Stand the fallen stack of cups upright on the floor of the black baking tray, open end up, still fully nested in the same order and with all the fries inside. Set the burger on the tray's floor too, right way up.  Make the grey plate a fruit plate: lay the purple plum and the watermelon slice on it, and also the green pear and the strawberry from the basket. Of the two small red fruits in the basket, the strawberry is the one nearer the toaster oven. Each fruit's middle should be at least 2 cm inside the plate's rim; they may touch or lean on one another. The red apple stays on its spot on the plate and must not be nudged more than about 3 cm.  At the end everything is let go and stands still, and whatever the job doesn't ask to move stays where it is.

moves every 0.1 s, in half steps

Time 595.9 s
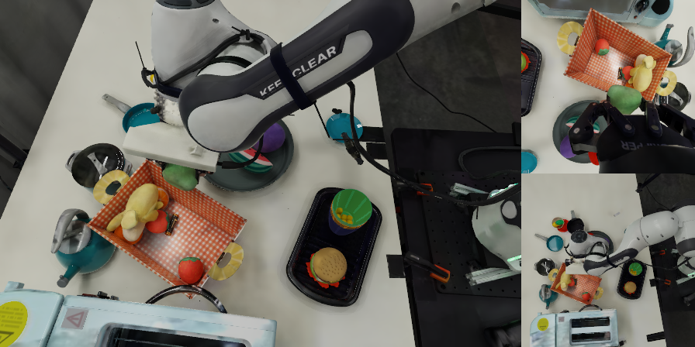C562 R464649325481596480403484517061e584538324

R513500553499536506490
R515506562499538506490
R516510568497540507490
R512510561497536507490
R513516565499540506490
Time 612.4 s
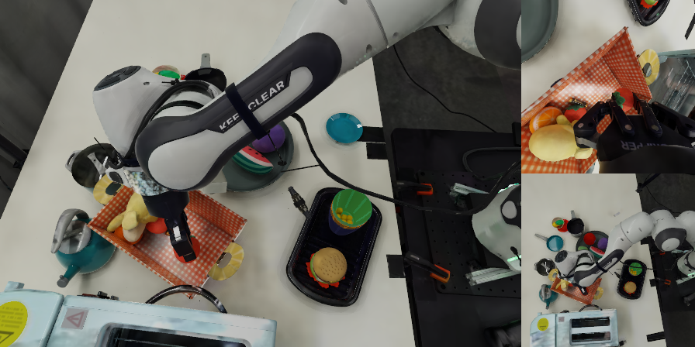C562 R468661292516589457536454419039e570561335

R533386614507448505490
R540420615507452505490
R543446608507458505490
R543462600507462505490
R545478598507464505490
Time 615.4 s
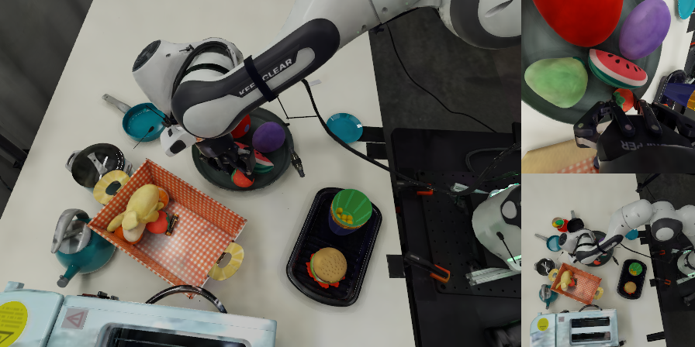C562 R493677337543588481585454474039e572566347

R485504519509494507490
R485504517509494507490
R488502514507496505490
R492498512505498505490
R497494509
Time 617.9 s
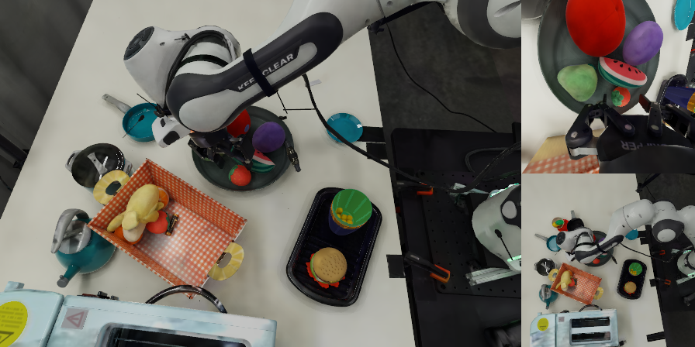C562 R488671342539591487587459474074e573563345

R462374502495500497506
R465372498495500497510
R469378497493500495506
R477402498493500495507
R481424497493500495500
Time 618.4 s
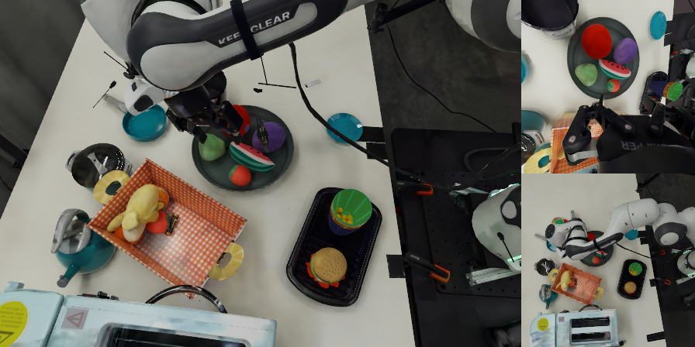C562 R482648344538592488588460473087e572560341

R489458496491500495500
R495482493491500495500
R499498492491500495500
R499504492491500495500
R501506492491500495500
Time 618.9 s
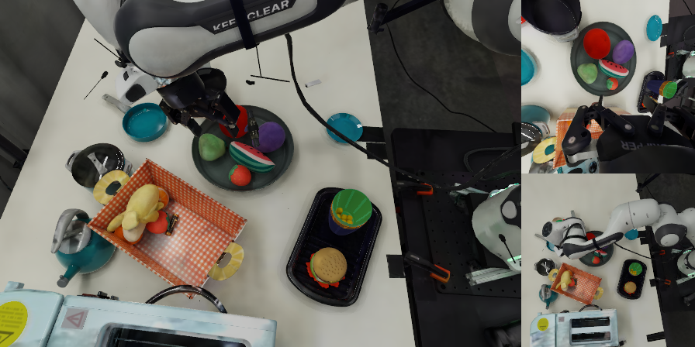C562 R481644344538592488588460474088e571561340

R501506492491500495500
R497506494493502497500
R491502497
R492498499
R494494501
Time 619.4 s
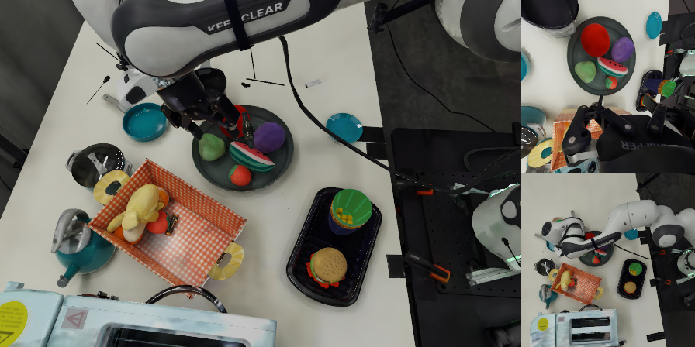C562 R481645343540590485587457475088e570563340

R496494501
R500496500
hold
hold
hold
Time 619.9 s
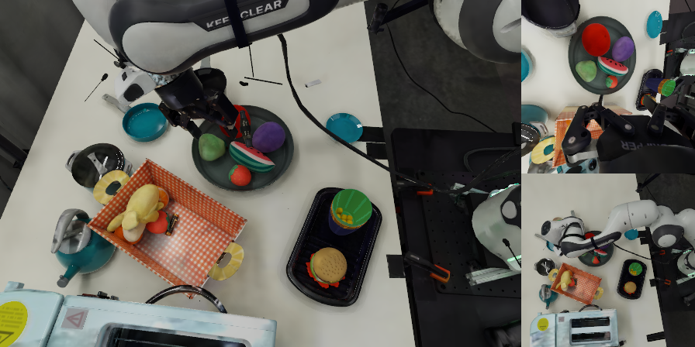C562 R481644343540591485587458475088e570564340

hold
hold
hold
hold
hold
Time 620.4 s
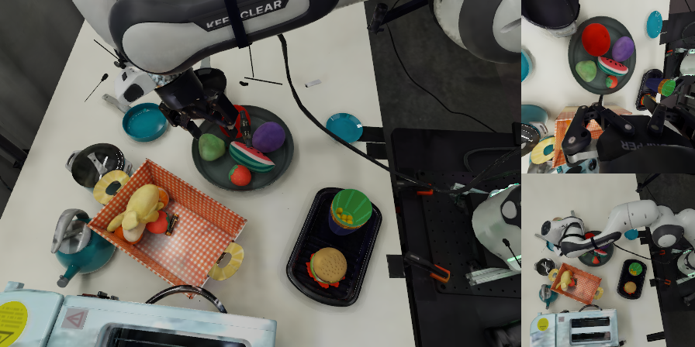C562 R481645343540590485587458475088e570564340

hold
hold
hold
hold
hold
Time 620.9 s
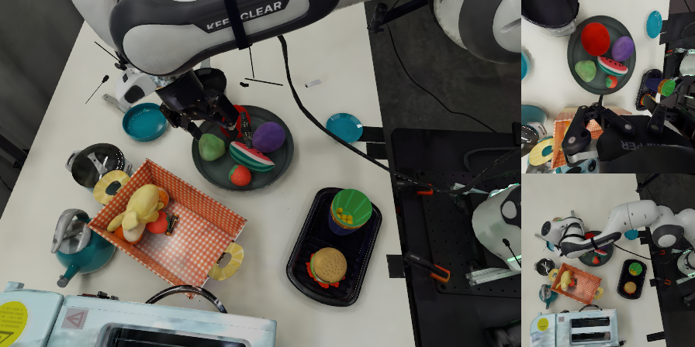C562 R481645343540590485587457475088e570564340

done
